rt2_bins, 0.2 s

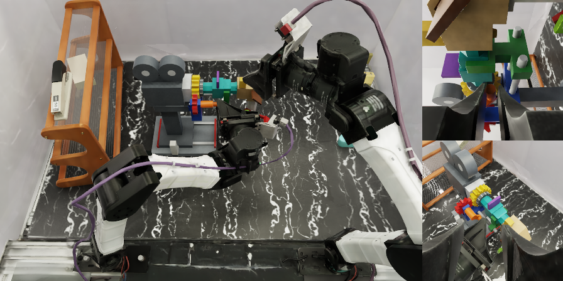R 309 -72 417, 66 73 -18, 75 -67 0, 46. L 355 -2 236, 99 13 -1, -1 1 -100, 11. Camera -172 -4 921, 52 4 -85, 2 -100 -4

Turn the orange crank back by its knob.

0 128 128 128 128 128 128 120 128 128 128 128 128 128 255
